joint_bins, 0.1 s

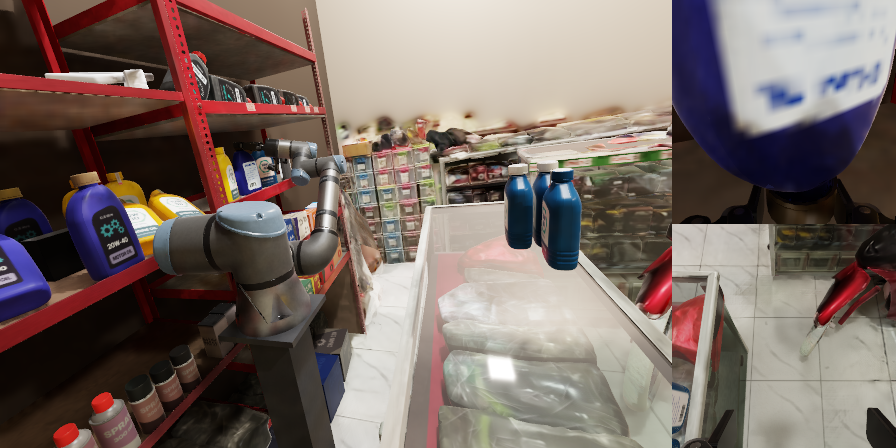R joints -72 -54 -113 -76 81 15, 381 -453 255, 47 -2 -88, 1 -100 2, 88. L joints 96 28 -68 -95 21 137, 630 845 205, -36 90 25, -93 -37 0, 49. Camera -464 40 178, 89 36 -27, 32 -93 -16

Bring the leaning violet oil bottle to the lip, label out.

128 128 128 128 128 128 255 128 128 128 127 128 129 26
